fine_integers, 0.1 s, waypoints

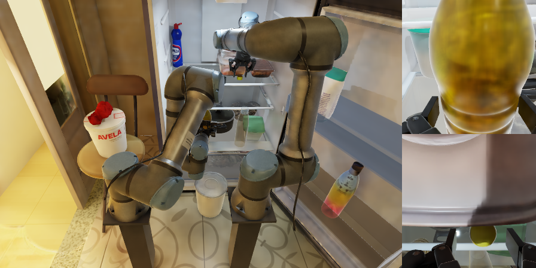R 639 -263 365, 24 0 -97, 0 -100 0, 57. L 501 -63 120, 96 -8 -26, -9 -100 0, 88. Camera -567 -10 878, 80 -3 -60, -3 -100 2
63940,-26257,36510,31165,15,3826,5712,50108,-6259,12046,24483,-1071,18806,8760

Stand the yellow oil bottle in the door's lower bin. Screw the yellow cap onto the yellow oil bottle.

64138,-26377,36087,31252,-125,3673,5703,50738,-6284,11698,24533,-1078,18785,8760
